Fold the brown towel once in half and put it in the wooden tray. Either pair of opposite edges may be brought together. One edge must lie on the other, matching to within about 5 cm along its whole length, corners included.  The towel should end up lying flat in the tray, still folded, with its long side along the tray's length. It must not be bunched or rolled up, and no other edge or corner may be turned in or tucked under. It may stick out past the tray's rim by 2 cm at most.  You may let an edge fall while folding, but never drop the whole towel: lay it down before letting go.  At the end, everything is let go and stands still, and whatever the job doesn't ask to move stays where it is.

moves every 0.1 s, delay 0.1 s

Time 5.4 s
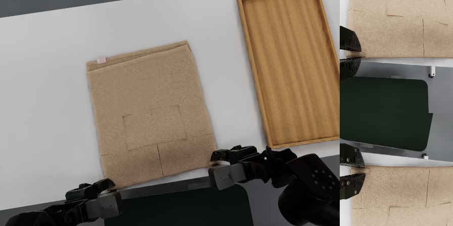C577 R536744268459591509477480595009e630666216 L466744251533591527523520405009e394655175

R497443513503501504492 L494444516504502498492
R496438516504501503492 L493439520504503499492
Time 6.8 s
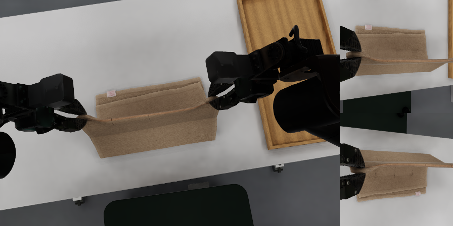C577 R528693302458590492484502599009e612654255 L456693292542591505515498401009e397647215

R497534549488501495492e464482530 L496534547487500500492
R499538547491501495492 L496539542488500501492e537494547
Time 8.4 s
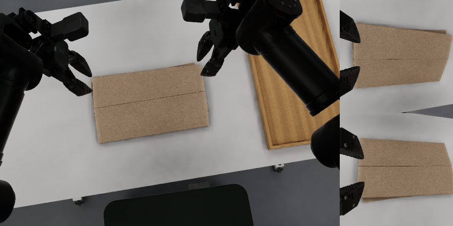C577 R526718329467590471486526595044e582647271 L453718318541590482514474405045e424647245

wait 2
R502504497506493503500 L496500497502500500500
R504507495512486505500 L493499495505500501500
R507512489516480506500 L487500492507500501500
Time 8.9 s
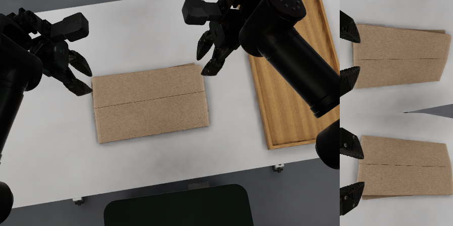C577 R526718329466591474479519596044e585648270 L452717318540590484514476404045e422647244

R505513487518477507500 L486500491507500501500
R507514486519476508500 L486500490507499501500
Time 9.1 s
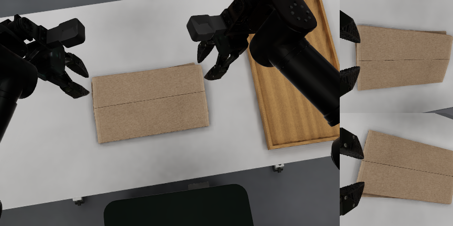C577 R527721328465592481464506593044e594650267 L450717317539591488514482403045e417648240

R507514487519476508500 L487499490508500501500e472497476
R508514487519476507500 L486500489508500501500e473496475
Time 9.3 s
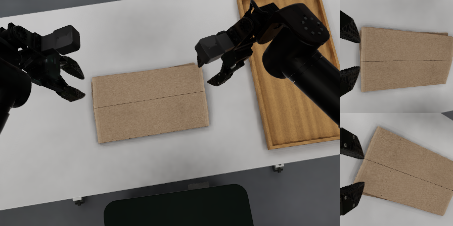C577 R529723326462592488449490585044e601652263 L448717316539592494514487402045e412648235

R508514487519476507500 L483500489507500502500
R509515486519476507500 L486500489507500501500
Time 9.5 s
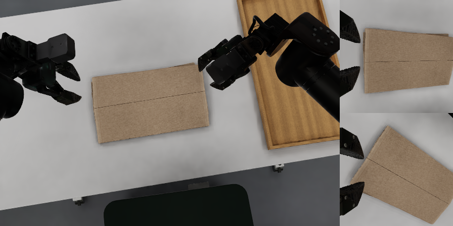C577 R530725324458591495436474572044e607653259 L445716314538593499514493401045e407647231

R509516485518477507500 L487500489508500501500
R509516486518477506500 L486500489508500501500
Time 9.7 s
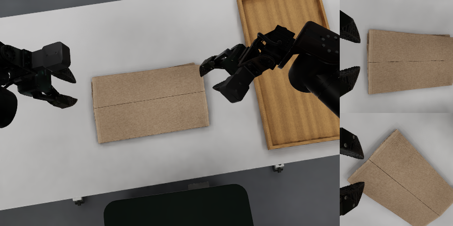C577 R531727322453588501427460555044e611653256 L442716313537593505514499401045e403647226

R510516487518477506500 L486500489507500501500
R510515487518477507500 L486499489507500501500
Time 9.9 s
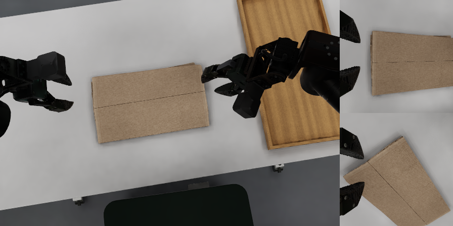C577 R532730320448585505421450535044e614653254 L440716311536593510514505401045e400647221

R511516487519477507500 L487499489508500501500
R510514489516480505500 L488500490507499501500
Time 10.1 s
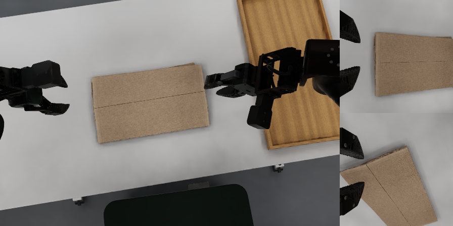C577 R534733318442581508420441513044e616653253 L437715309535592516514511402045e397646216

R508510490513483504500 L489501490505500500500
R503504495507491503500 L494501493
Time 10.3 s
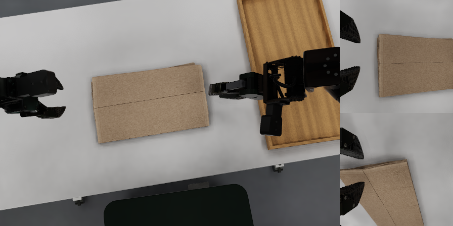C577 R536735316438578508422438495044e618652252 L435715308535592520514516402045e395645212

R502503497 L496501496
R499501498
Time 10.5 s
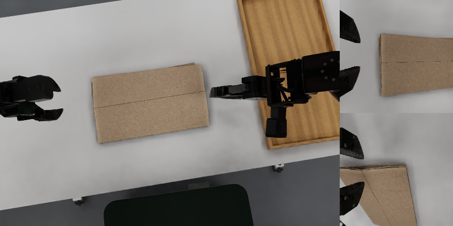C577 R537736315436577508423437489044e618652252 L434715307535591521514517402045e394645210

R499501498
hold
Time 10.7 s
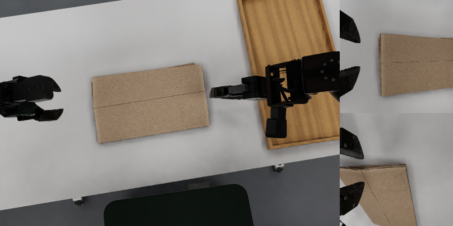C577 R537736315436576508423437489044e618652252 L434715307535591521514517402045e394645210

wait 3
R494508502500500500496
R489514504
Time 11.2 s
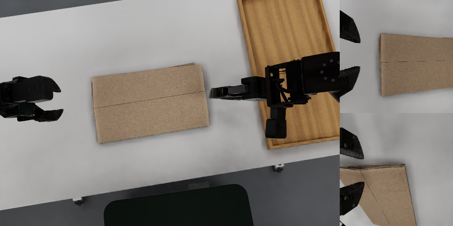C577 R536737315436576508423437489044e618653252 L434715306535591521514517402045e393645209

R488515503
R492513502
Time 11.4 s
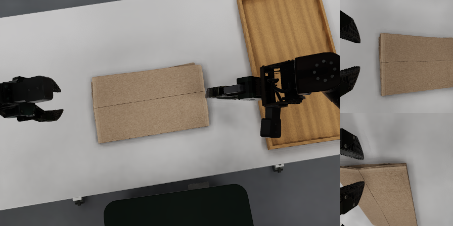C577 R533739316436576508423437489042e615654253 L434715306535591521514517402045e393645209

R494510502
R495508501
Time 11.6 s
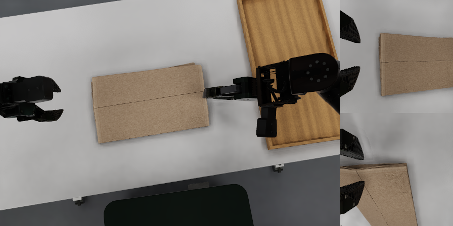C577 R532741316436576508423437489041e614655254 L434715306535591521514517402045e393645209

R495507501
R495507501
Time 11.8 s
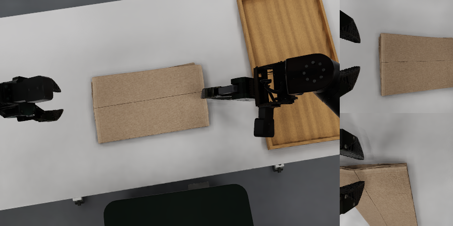C577 R531743316436576508423437489041e612656254 L434715306535591521514517402045e393645209

R496507500
R497505500
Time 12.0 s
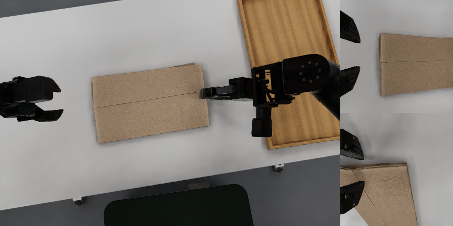C577 R530744317436576508423437489041e611656255 L434715306535591521514517402045e393645209

R499505500500500500460
R500507499500499499460
